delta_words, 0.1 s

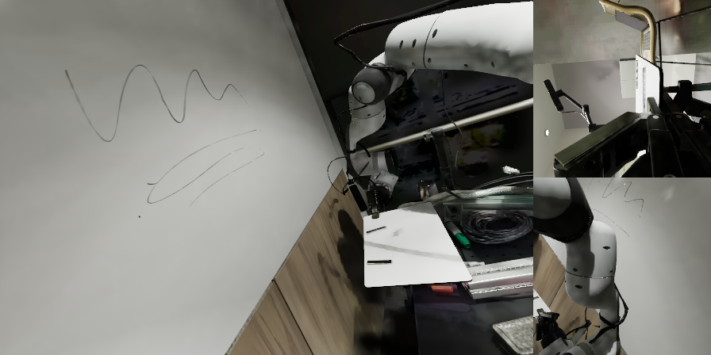R 211 412 684, -54 2 -84, 6 100 -1, 4. Camera 462, -9 18 98, 90 43 0

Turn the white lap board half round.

R left 2 down 10 away 1 tipaway 1 close 3
